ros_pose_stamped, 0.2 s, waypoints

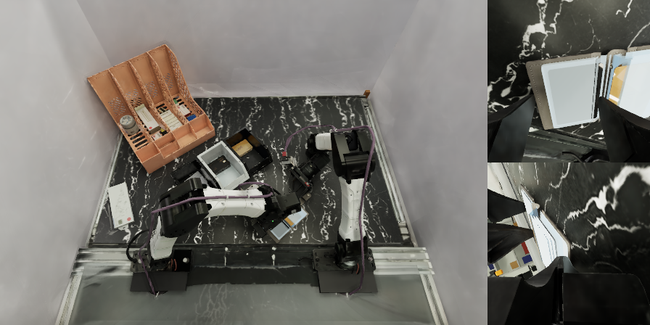R 226 -162 12, -50 71 -51, 31 -40 -86, 0. L 125 -72 22, 28 0 -96, 60 -78 17, 70. Camera -182 10 962, 51 1 -86, 0 -100 -2
right_pose: {position: {x: 0.2264, y: -0.1621, z: 0.0124}, orientation: {x: -0.824, y: -0.272, z: 0.144, w: 0.476}}
right_gripper: {position: 0.0000}
left_pose: {position: {x: 0.1251, y: -0.0717, z: 0.0215}, orientation: {x: 0.934, y: 0.330, z: 0.132, w: 0.047}}
left_gripper: {position: 0.0701}

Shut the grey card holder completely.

right_pose: {position: {x: 0.2286, y: -0.1633, z: 0.0076}, orientation: {x: -0.825, y: -0.282, z: 0.135, w: 0.471}}
left_pose: {position: {x: 0.1321, y: -0.0778, z: 0.0321}, orientation: {x: 0.930, y: 0.338, z: 0.133, w: 0.055}}
left_gripper: {position: 0.0703}
